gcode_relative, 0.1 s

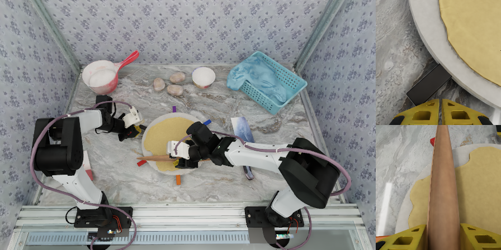R 197 47 75, 8 72 -69, 99 0 12, 27. L 346 217 24, 22 -60 -77, -93 -36 2, 0. Camera -113 -3 857, 50 0 -86, 0 -100 -1

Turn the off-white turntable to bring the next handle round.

T1 G91 G1 X0.6 Y0.3 Z0.2 A0.0 B0.0 C0.0 S16.6
T2 G91 G1 X-0.4 Y-0.1 Z0.0
